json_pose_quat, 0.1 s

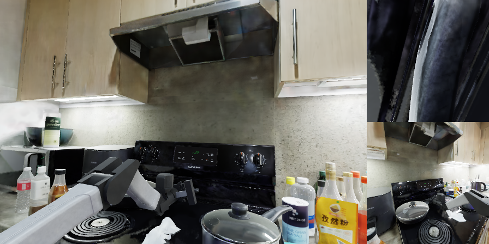R 734 -92 62, 99 -12 -4, -7 -27 -96, 18. Camera -135 -333 317, 97 22 8, 22 -98 3
{"arm": {"position": [0.734, -0.092, 0.062], "rotation": [0.383, -0.548, 0.470, -0.577], "gripper": 0.018}}

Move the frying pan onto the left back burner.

{"arm": {"position": [0.733, -0.109, 0.058], "rotation": [0.360, -0.535, 0.481, -0.595], "gripper": 0.000}}
